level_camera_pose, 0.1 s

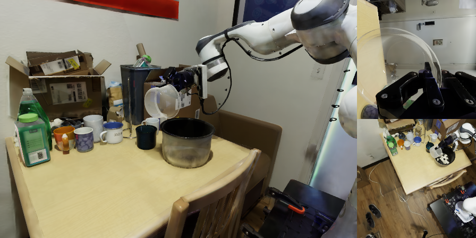R -61 133 726, -64 15 -75, -14 -99 -8, 8. Camera 456, 2 33 94, 100 -6 0
R485533432436515425486401492008

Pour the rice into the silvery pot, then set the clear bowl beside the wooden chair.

R471540420448550430474413458000
